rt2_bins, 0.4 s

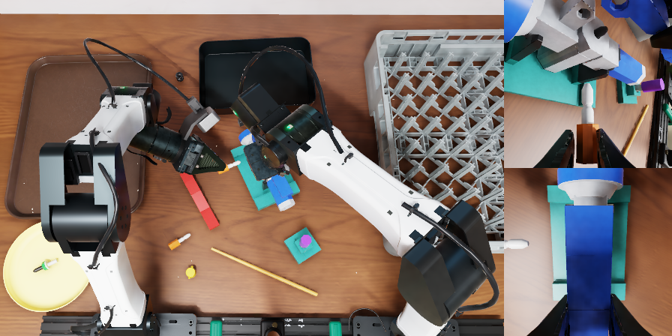R 319 10 134, 23 10 -97, 42 -91 0, 23. L 320 112 98, -17 -83 -53, -60 -34 72, 13. Camera 29 38 898, 34 1 -94, 1 -100 0

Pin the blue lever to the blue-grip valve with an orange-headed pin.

0 128 128 128 128 128 128 220 130 120 124 128 130 126 255
